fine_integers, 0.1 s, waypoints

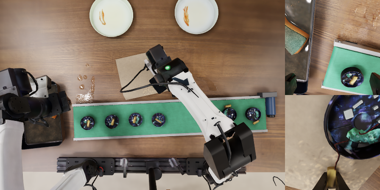R 352 -49 19, -2 -1 -100, 61 -79 -1, 10. L 256 333 138, -1 0 -100, 31 -95 0, 82. Camera 288 32 749, 1 0 -100, 0 -100 0
35236,-4881,1878,29710,10134,-353,952,25585,33312,13770,30996,4965,-176,8191

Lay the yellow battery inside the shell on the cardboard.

36423,-4450,5946,29392,11224,543,92,25629,33307,13679,31006,4837,-51,8290
